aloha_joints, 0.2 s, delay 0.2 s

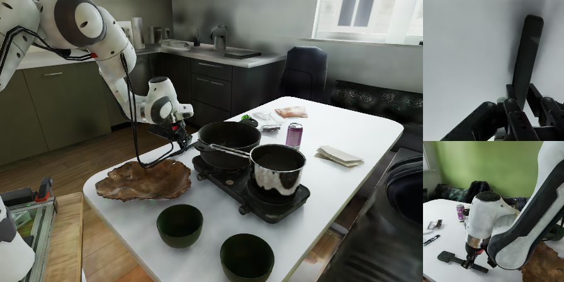R joints 46 47 -6 -102 -1 168 12, 550 461 22, 27 15 -95, -50 86 -1, 21. Camera 296 -521 567, 33 83 -45, 93 -37 0
[0.807, 0.813, -0.108, -1.789, -0.010, 2.936, 0.205, 0.24]

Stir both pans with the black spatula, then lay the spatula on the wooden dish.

[0.519, 0.613, 0.134, -1.691, -0.046, 2.466, -0.375, 0.00]
